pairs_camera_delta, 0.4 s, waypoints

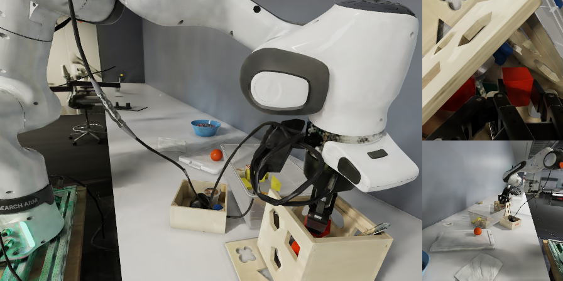R 200 150 399, 12 83 55, 54 -52 66, 32. Camera 374, 5 -94 -33

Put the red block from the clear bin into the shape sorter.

position x=+4 y=+17 z=+15 rotation rx=+1.1 ry=+0.8 rz=-1.5 grip=-32
